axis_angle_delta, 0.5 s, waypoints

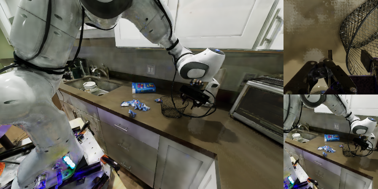R 643 -253 107, 20 22 -95, -7 98 21, 53. Camera 51 -422 448, 63 63 -45, 71 -70 1

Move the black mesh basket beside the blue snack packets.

position: -1.8 -1.4 6.4; rotation: 0.20 0.96 -0.21 1.0; gripper: 5.3
